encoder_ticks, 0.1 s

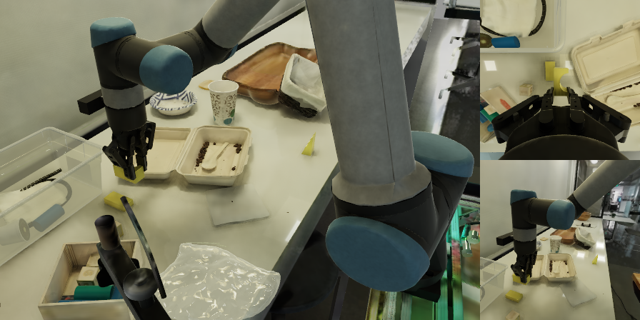R joints -195 -70 115 -135 -90 -9, 539 -9 94, 0 0 -100, -12 -99 0, 28. Camera 69 553 580, 32 -77 -56, -93 -38 0
-175,1251,3359,510,1026,1949,28

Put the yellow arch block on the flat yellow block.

-165,1260,3352,507,1026,1962,0
